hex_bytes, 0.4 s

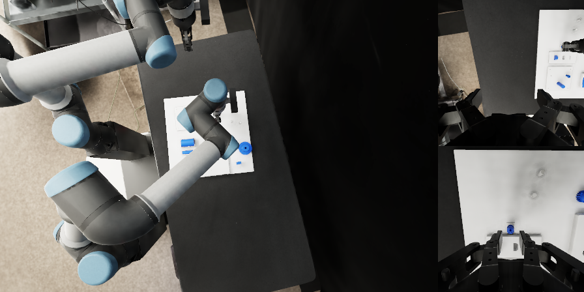R -10 1010 251, 0 100 0, 11 0 -99, 28. L -108 780 461, 0 100 0, 10 0 -100, 85. Camera 1081, 0 100 10, 100 0 0

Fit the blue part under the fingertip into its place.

896913831800800800AC1800800800800800800000
